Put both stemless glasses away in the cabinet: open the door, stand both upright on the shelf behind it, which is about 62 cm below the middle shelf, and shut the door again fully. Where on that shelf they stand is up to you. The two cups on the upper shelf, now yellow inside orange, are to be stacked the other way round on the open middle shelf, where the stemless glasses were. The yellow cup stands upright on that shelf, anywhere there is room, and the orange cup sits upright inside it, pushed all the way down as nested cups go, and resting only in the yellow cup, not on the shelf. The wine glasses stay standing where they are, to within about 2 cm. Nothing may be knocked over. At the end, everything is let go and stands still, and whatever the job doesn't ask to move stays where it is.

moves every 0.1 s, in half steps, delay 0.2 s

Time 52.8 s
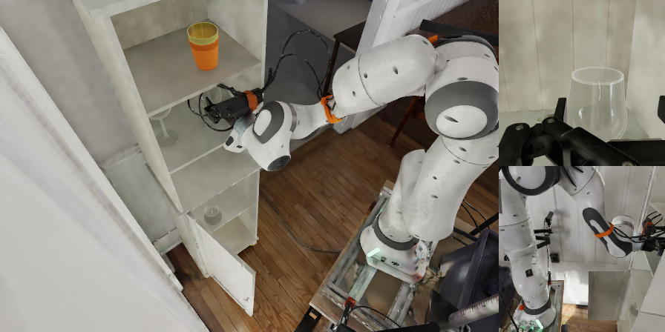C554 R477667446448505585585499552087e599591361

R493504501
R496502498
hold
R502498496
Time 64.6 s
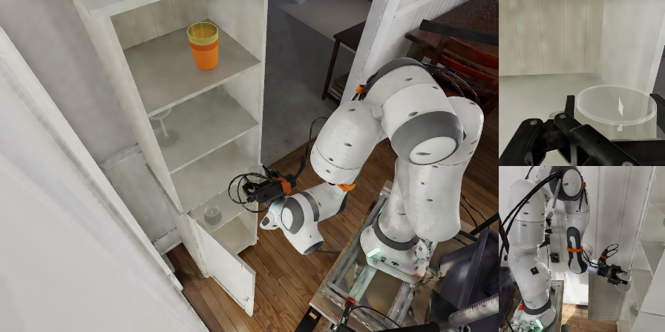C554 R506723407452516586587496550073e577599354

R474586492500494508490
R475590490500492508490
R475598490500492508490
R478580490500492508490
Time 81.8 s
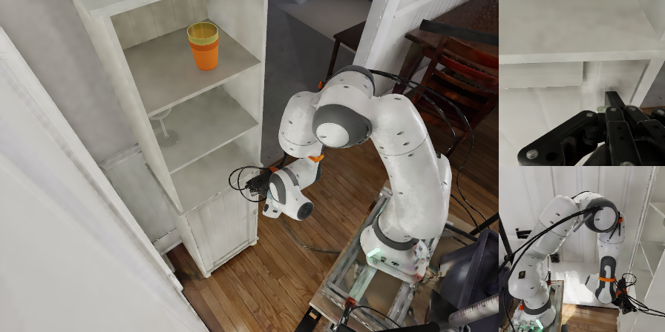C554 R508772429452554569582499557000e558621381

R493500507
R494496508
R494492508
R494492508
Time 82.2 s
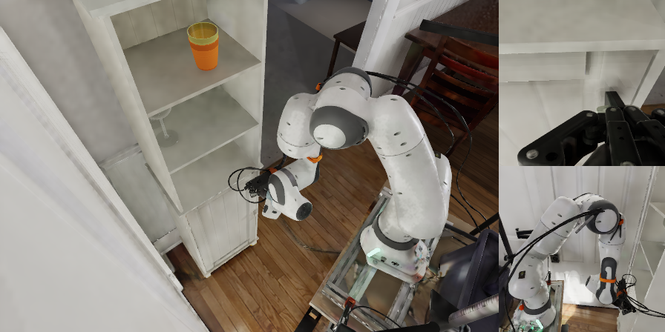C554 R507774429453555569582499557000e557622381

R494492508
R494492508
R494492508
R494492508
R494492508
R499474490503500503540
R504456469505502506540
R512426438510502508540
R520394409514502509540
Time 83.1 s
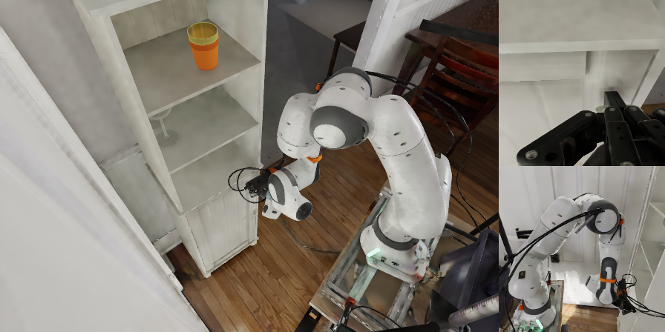C554 R507774429453555569582499557008e557622381

R527360392517502509540
R539378408512502505540
R545366416514502504537
R544352439518502502526
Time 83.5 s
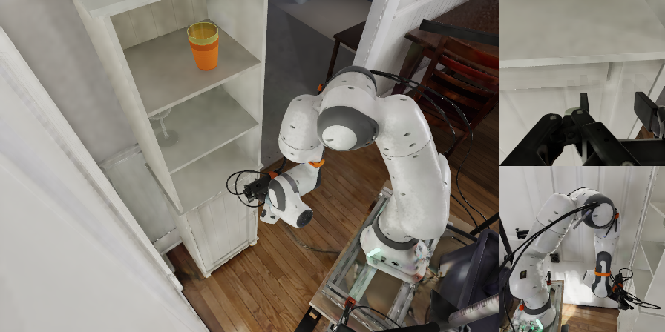C554 R504766421450550570582502557055e560617376

R537334448521502502514
R536366459517502501500
R533358465517502501500
R531354469516502499500
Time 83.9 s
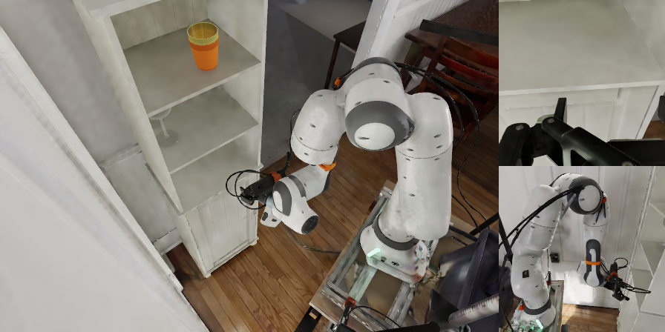C554 R503749413447545572582503557087e569606367

R526342469516504499500
R523330466517502501500
R523324463515502502500
R526326460515502502500
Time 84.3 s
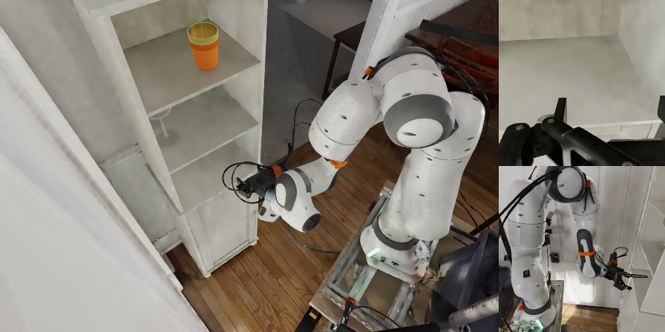C554 R500729411446538575582502557087e583597361

R529332460515502502500
R527336462514502501500
R527342462514502501500
R527346465514502501500
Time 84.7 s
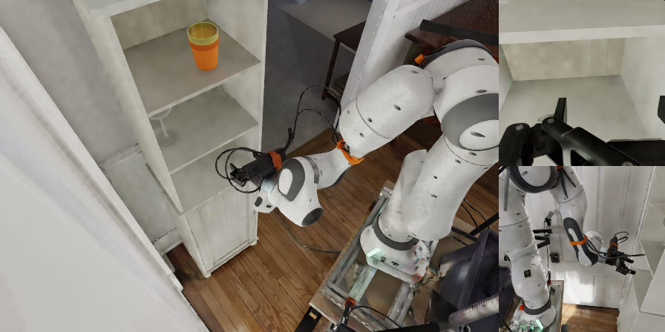C554 R496704409445530578582502557087e602590355

R526348466513502502500
R523350469513502502500
R521350473513502502500
R515350475513502502500
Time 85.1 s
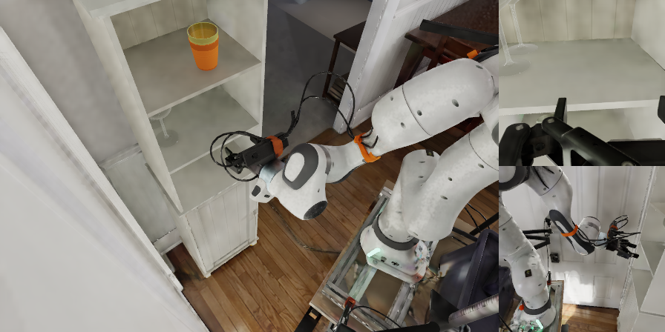C554 R494679406444521580582502557087e619589350

R515354478511502501500
R515356481511504501500
R516358485510504499500
R516360488508502500500
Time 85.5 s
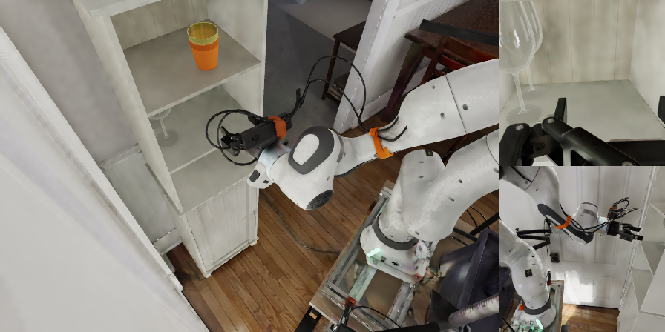C554 R492655405443512581582502557087e632590347

R516362491508502500500
R516364497508502500500
R514366501508502500500
R513368502507502499500
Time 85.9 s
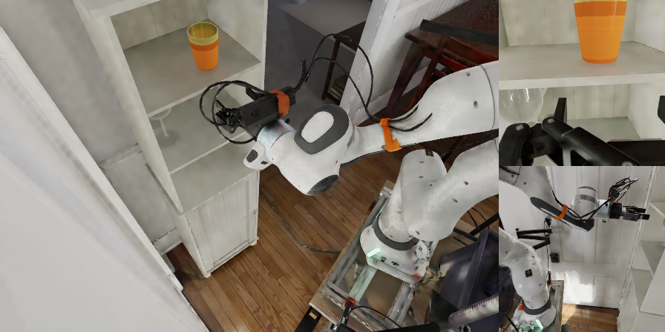C554 R491630405443504582582501557087e640592345

R502390514504502499500
R492412526503502497500
R484456533
R479490533498500491500
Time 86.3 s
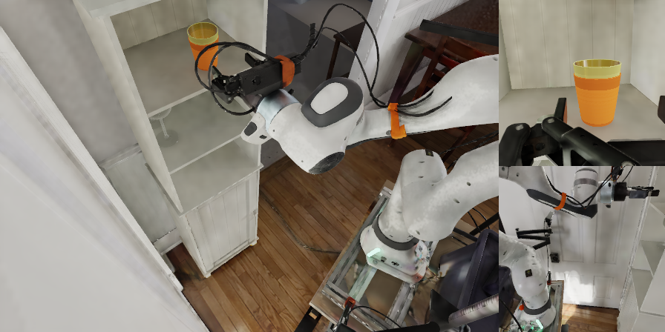C554 R490608408444496583583502556087e643593345

R473514527499500490500
R469522520499500490500
R471522513500500492500
R474520510500498492500
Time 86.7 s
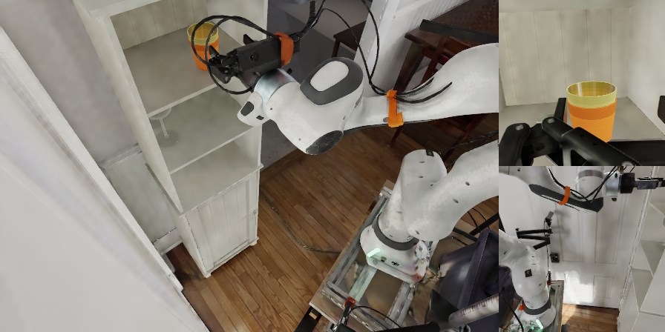C554 R489601414445496583583503555087e641592346

R477516507500498492500
R480516507500498494500
R481514509500498494500
R484516503500498494500
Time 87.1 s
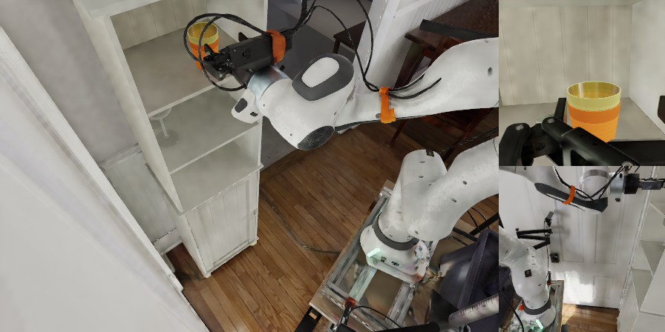C554 R486602417445496584584502555087e638591347

R487518498500496494500
R488518492500496494500
R491518490499496496500
R493516490
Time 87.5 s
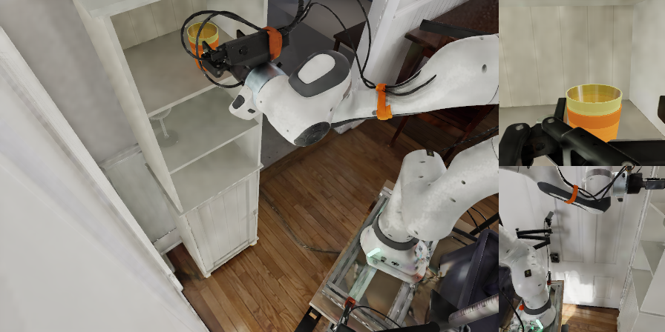C554 R485602419445496584584501555087e636591348

R493516490
R495516491
R496514493
R499510496
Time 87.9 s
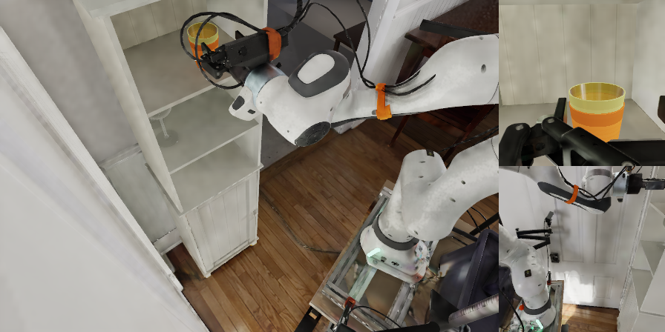C554 R484602418444497583583501556087e636591348

R502506496
R503502494
R503500494
R504500496
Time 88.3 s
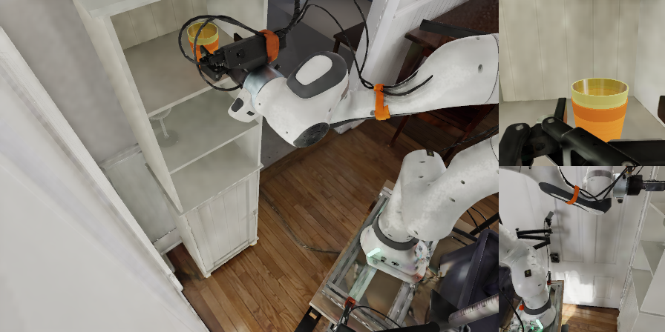C554 R484604418444498583583500556087e635591348

R504500496
R504500499
R506500500
R506500500
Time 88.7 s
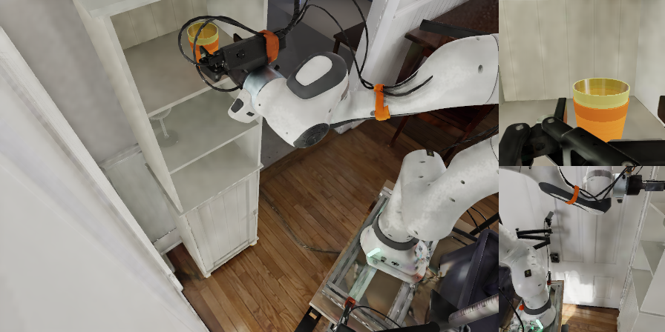C554 R484604417444498583583500556087e635591348

R506500500
R506500500
R494502514
R483502529
R472502544
R459502556
R447498561
R442496561
R448494547
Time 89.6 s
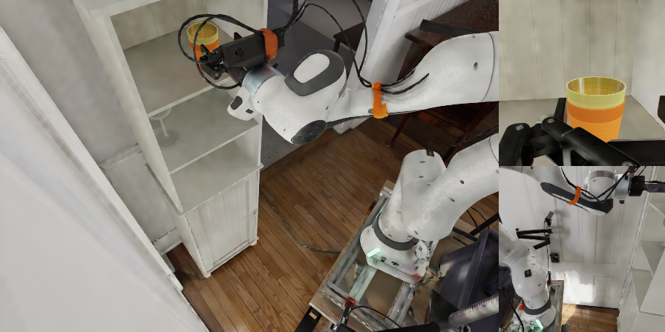C554 R483605421445498583583499555087e633590349

R450494543
R453494537501496504500
R457492536501496504500
R462492532501496504500
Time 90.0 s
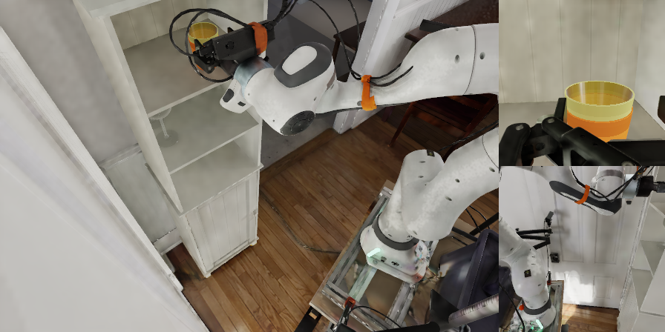C554 R479605427445499584584498555087e628589351

R465494529
R465494529501496504500
R465494529501496504500
R466494531
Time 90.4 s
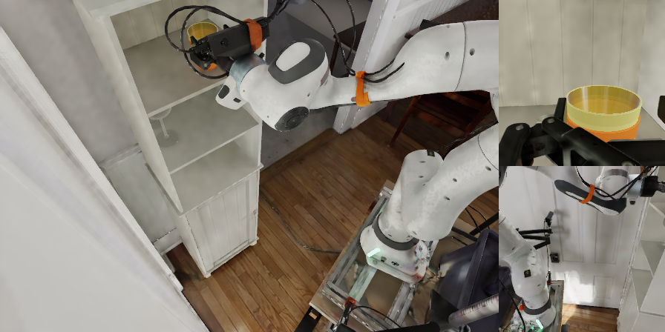C554 R477605430445498584584498555087e625589352

R466494531
R469494525
R472494520
R475494514498496504500
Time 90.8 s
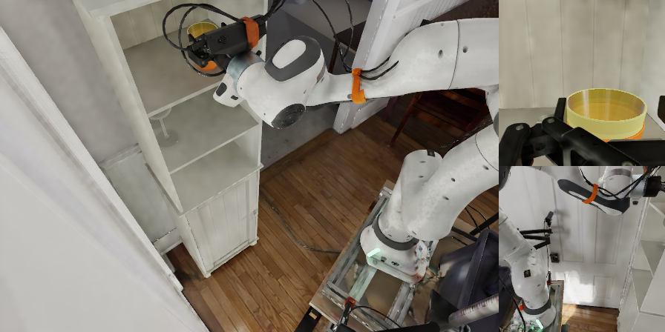C554 R475605432445498584584498555087e623589353

R477494513498496504500
R481496515
R485498511
R491500505
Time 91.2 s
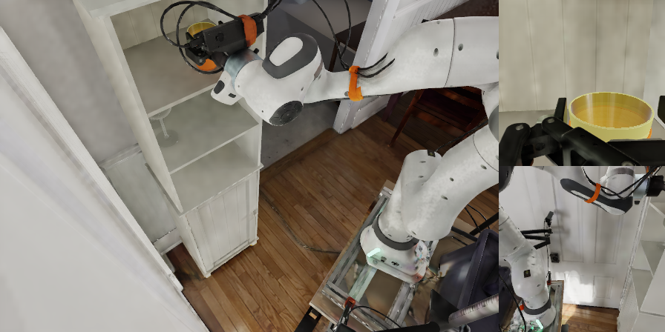C554 R473605433444498583583499556087e621589354

hold
hold
R504498496
R504498496
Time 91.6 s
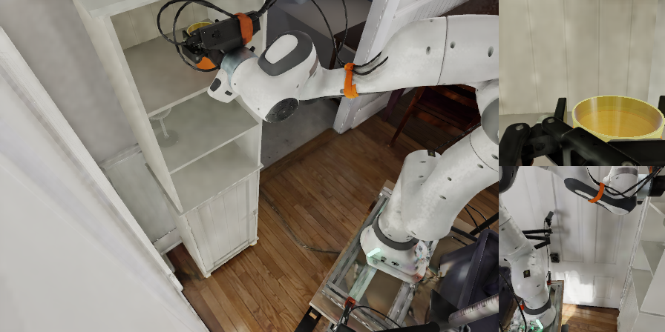C554 R471605435444498583583500556087e619589354

R504498496
R504498496
R506498497
R506498497
R506498497
R506498497
R506498497500500500460
R506498497500500500460
R504500496500500500460
R504502496501500499460
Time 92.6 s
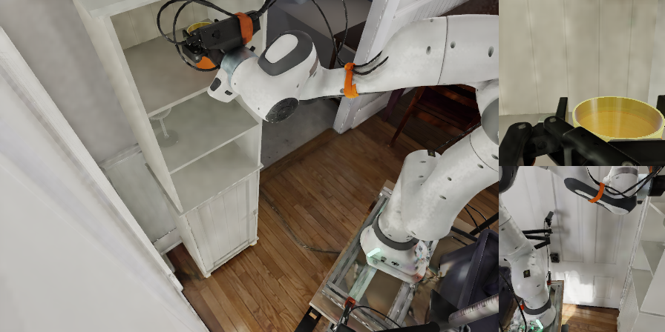C554 R471604435444498583583500556081e619589354

R503504497501500499460
R503504497501500499460
R503504497
R504502499
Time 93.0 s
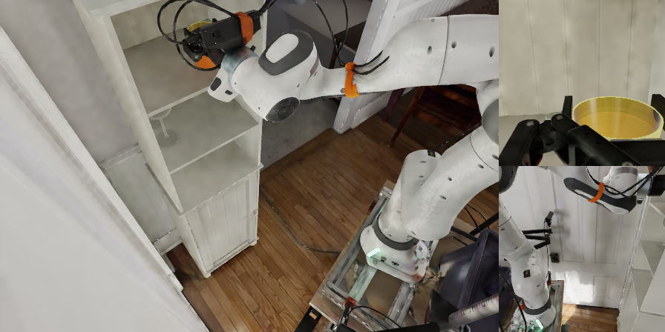C554 R471604435444497583583500556077e619589354

R504500499
hold
R501488499
R500474500
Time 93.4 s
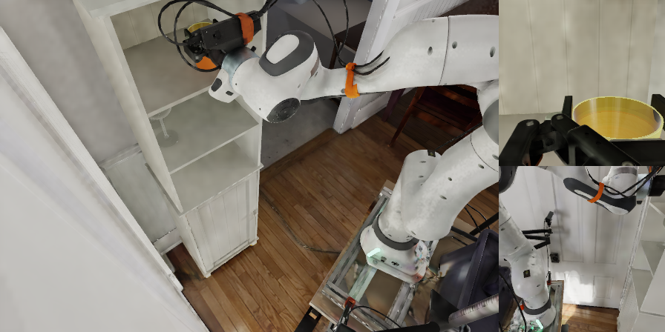C554 R472604435444497582583499556077e620589354

R500456500
R499444501
R494424503
R493410504
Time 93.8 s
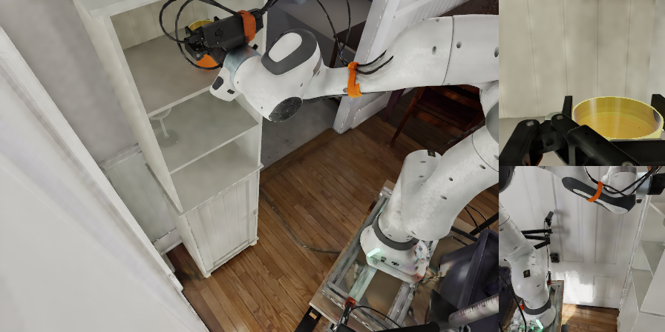C554 R473601434443496582582499557077e621589354

R490412507
R488420508
R487450509494500497490
R485476511494500497490
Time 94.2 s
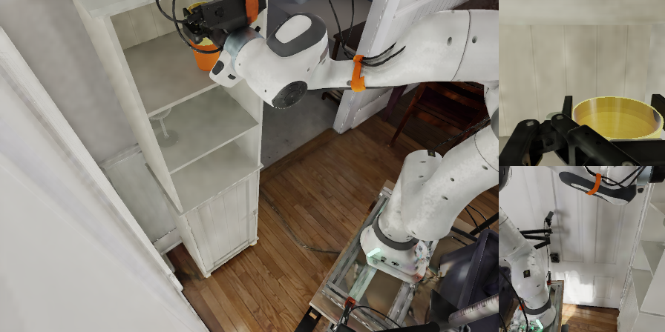C554 R474589433443495582582499557077e623589353

R487494512494500497490
R487500512492502497490
R487500512492502497490
R487500512494502497490
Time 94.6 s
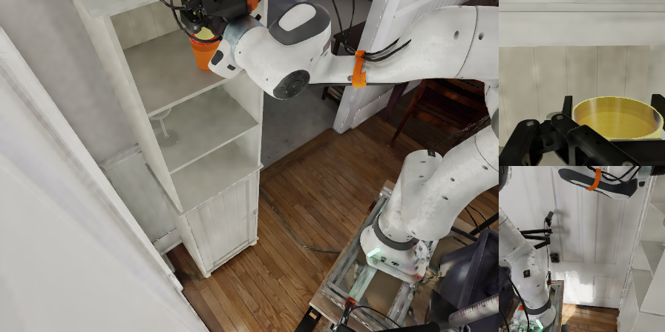C554 R473585433443494582582499557077e623589353

R485498511
R484502509
R485504508
R487504504
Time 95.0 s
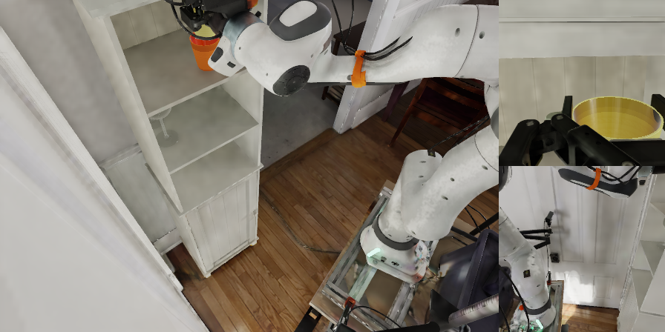C554 R474584434444496583583499556077e622589353

R493502501
hold
hold
R504498499
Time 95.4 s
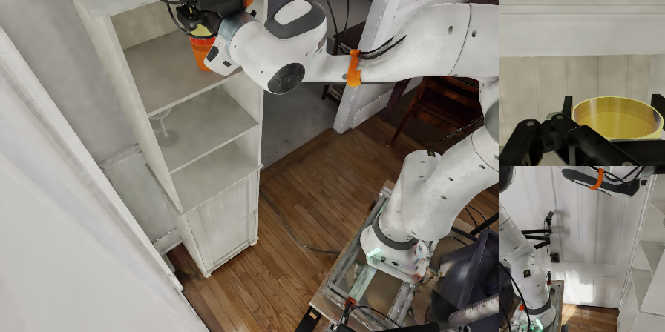C554 R471585435444497583583499556077e620589354

R504498499
R504500499
R504500499
R504500499
R504500499
R504500499
R504500499
R516494482
R527490467
R544490444
R560494427
R566502427
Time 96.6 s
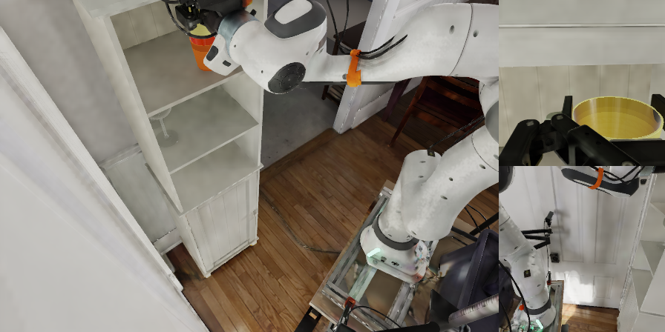C554 R471584433443497582582499557077e621589354

R573506423
R576510420
R579512418
R565512438
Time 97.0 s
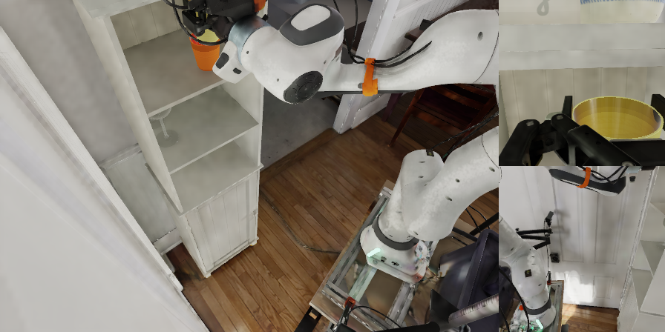C554 R477582423442497582582500558077e629590351

R567518437
R570526437
R567530437
R562552444499504499490
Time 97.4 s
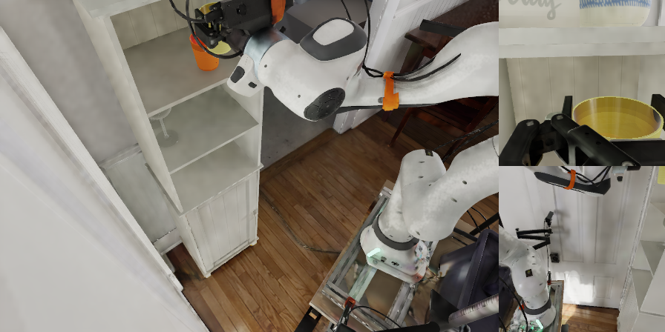C554 R484582413442497582582500558077e638592348

R559572455
R548576470
R540586485499504499490
R534592493
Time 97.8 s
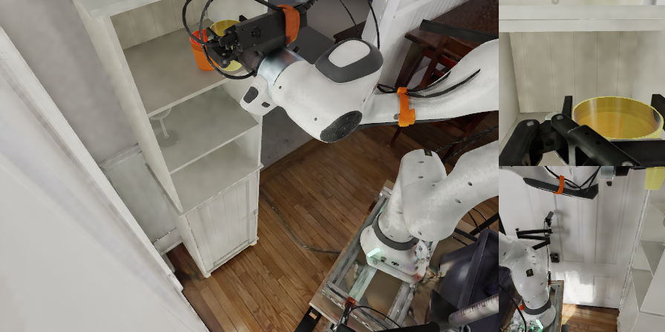C554 R490588405442499581582499558077e645594347

R528596499
R526570498501504504490
R523566498503504506490
R521566497504502507490
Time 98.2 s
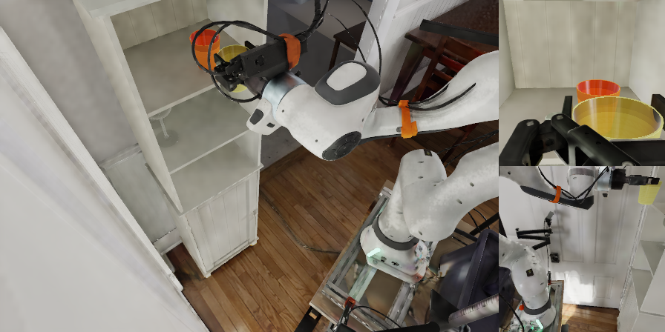C554 R492603404443504582582498557077e647595346

R521576500507502507490
R520558498507502507490
R518564500507502507490
R516566499507502507490
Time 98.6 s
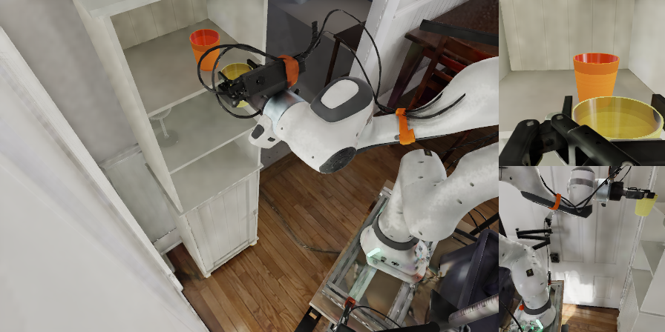C554 R494614404443506582582499557077e647595346

R513578499505500506490
R508560500505500506490
R506564500505500506490
R503568503505500506490
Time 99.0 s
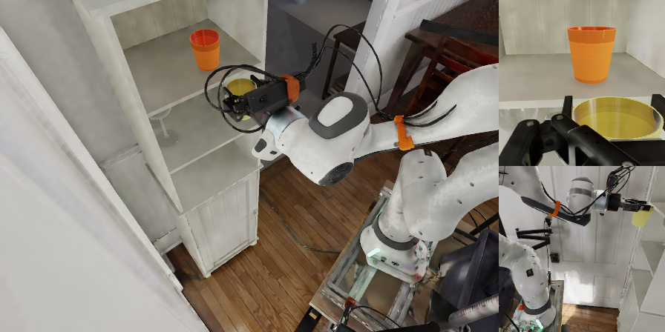C554 R496626404444507582582499557077e647595346

R503582503505500506490
R500566503507500505490
R497570503507500505490
R497572503505500506490
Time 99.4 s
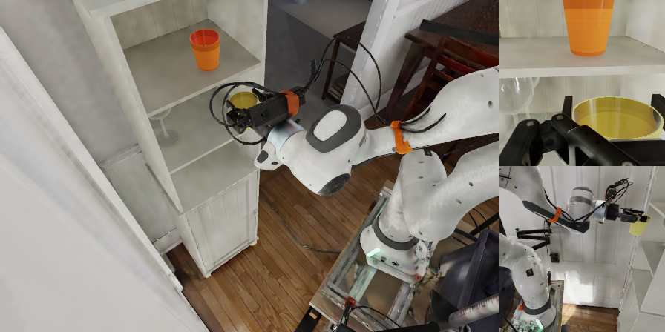C554 R497637405444508582583499556077e645594346

R497582503505498506490
R497564503505498506490
R488564514505498506490
R479564524507498507490
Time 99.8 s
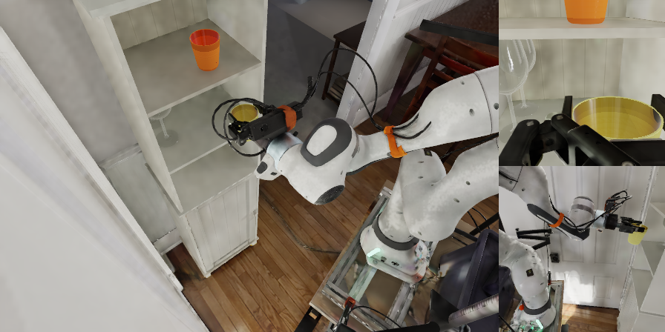C554 R497648405444509583583499556077e640592347

R474566531508498509490
R462560550508498509490
R450548567510498508490
R442534576508498509490
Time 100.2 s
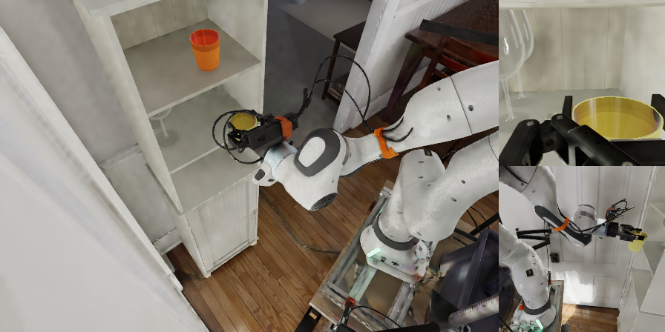C554 R496657408444508583583498556077e633590348

R431518584509498510490
R423512585509498510490
R421510585509498510490
R436508560505496509490
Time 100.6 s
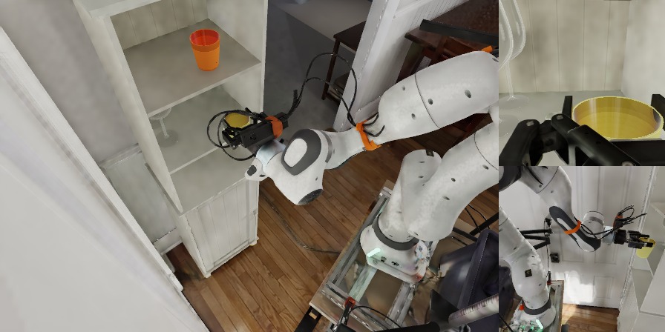C554 R491663418445504583583497555077e620589351

R435510562504496507490
R434510565502494509490
R446506554502494509490
R454516547501494507490
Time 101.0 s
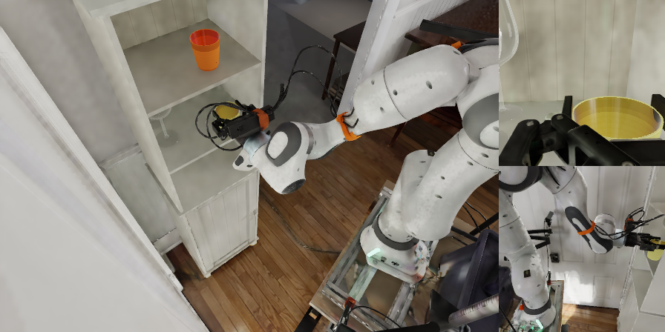C554 R483664428445501584584497555077e609589355

R460526533500494506490
R468534521500494506490
R474540513500494506490
R480530507501494507490
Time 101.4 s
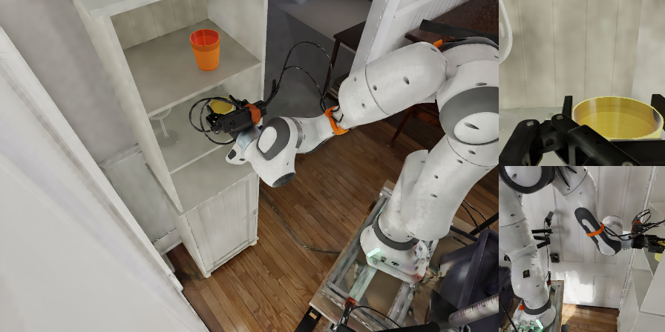C554 R478666434446500584584497554077e602590358

R484516506501494507490
R486504505501494507490
R486500502501492507490
R487500501501492507514
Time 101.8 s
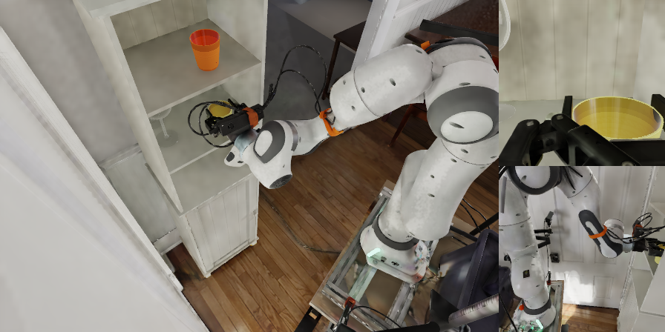C554 R477670435446501584584497554077e598591359

R489502502501494507511
R491504502500496506511
R494502503501498504506
R494500500
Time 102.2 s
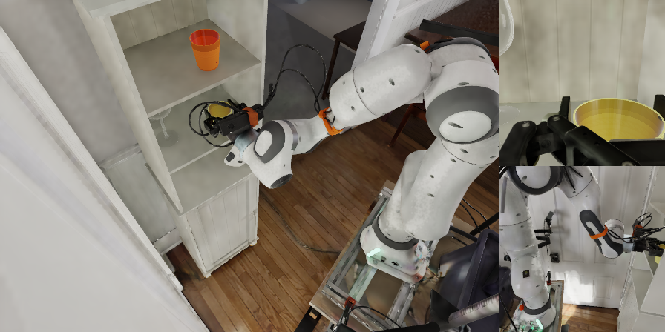C554 R476670435444500583583498556084e598591360

R496500498
R497500497
hold
hold
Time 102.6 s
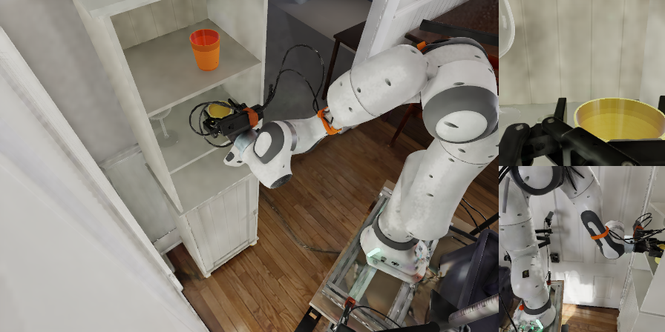C554 R476671436444498583583499556087e597591360

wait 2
R508476490
R514456482
R532444461497500497500
R551440440496500496500
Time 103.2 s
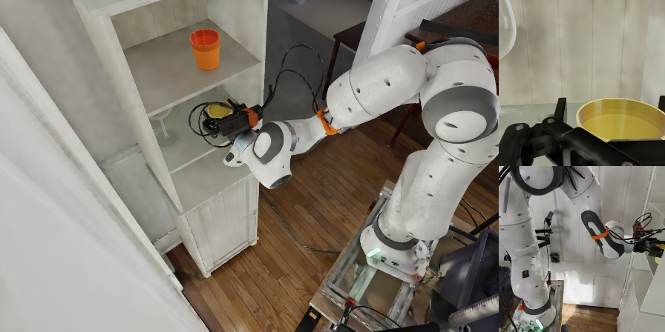C554 R475670435444498582583500556087e597591360

R563448435493502493500
R579456423492502491500
R586462417491502490500
R591464413491502490500
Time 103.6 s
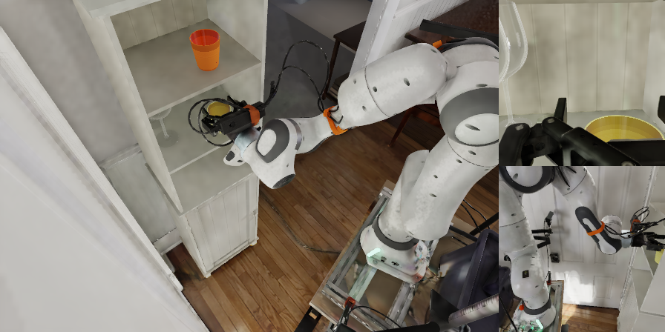C554 R476663430442497582582500558087e604590357

R579472429492502491500
R582452423492504491500
R585434415492504491500
R572400419495504494500
